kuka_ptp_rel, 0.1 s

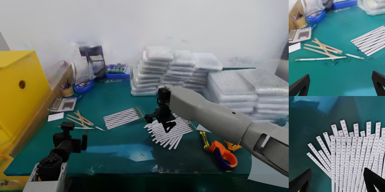R joints -66 -23 73 70 23 -22 89, 686 -45 116, -1 0 -100, 93 38 -1, 75. L joints -7 16 11 -114 7 37 6, 599 379 156, 95 6 -32, 1 -99 -15, 89. Torso joints -345. Base. Camera 153 59 692, 82 0 -58, 0 -100 0

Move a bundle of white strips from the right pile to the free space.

R: GRIP(75.3)
L: GRIP(89.0)
SET_base({forward 4.9, left 0.0, turn_left 0.00})
